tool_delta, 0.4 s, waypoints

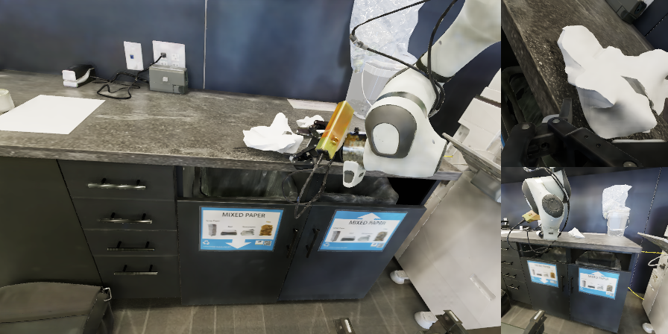R 158 310 620, -67 34 66, 42 -56 71, 88. Camera 368, 7 55 83, 99 -13 0

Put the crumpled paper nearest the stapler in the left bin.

R499500514499498503499
